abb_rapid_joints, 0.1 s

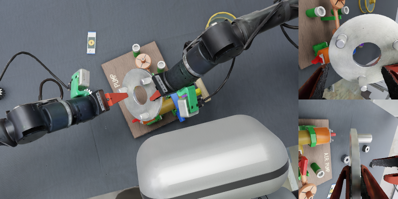R joints 40 150 -52 3 -51 -95, 309 21 249, -17 62 -76, -15 75 64, 8. L joints -32 118 -39 10 38 -82, 320 117 237, 14 -75 -65, 0 -65 76, 62. Camera 166 75 1037, 17 -5 -98, -26 -96 0
T_ROB_R: MoveAbsJ [40.1,150.0,-51.8,2.6,-51.1,-94.9], vmax, fine, tool0;
T_ROB_R: g_MoveTo 7.7;
T_ROB_L: MoveAbsJ [-32.2,118.0,-39.2,9.9,38.0,-82.3], vmax, fine, tool0;
T_ROB_L: g_MoveTo 61.7;

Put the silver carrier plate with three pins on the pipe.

T_ROB_R: g_MoveTo 0.0;
T_ROB_L: MoveAbsJ [-32.0,116.4,-38.4,9.0,37.9,-80.9], vmax, fine, tool0;
T_ROB_L: g_MoveTo 62.5;
